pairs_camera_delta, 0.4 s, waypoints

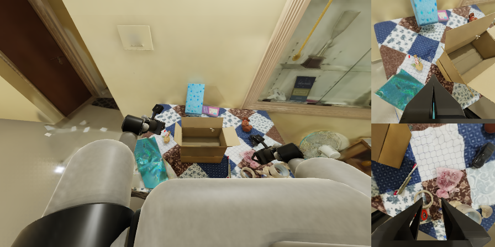R 405 196 662, -15 42 90, 92 -28 28, 40. L -124 23 647, 42 13 90, 86 27 -43, 0. Base. Camera 746, 0 -70 -72

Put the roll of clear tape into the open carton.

R: position x=-50 y=+83 z=-32 rotation rx=-4.8 ry=-9.1 rz=-13.9 grip=-1 | L: position x=+0 y=+0 z=+0 rotation rx=+0.1 ry=+0.0 rz=+0.0 | base forward=+0 left=+0 turn_left=+0.0
